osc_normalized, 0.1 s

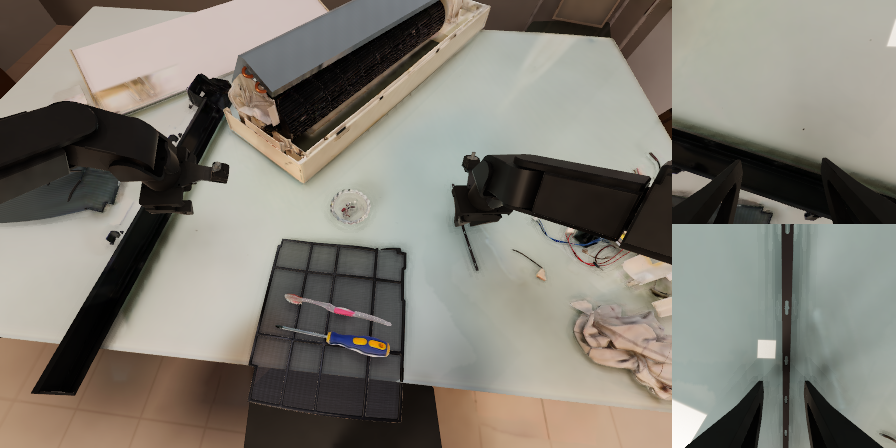R 550 -258 18, 1 1 -100, 4 -100 -1, 31. L 544 305 116, 22 1 -98, -97 -5 -22, 60. Base. Camera 216 27 582, 50 0 -87, 0 -100 0

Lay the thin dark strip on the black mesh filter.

[0.002, 0.000, -0.009, 0.000, 0.000, 0.000, 0.35, 0.000, 0.000, 0.000, 0.000, 0.000, 0.000, -0.20, 0.000, 0.000, 0.000]
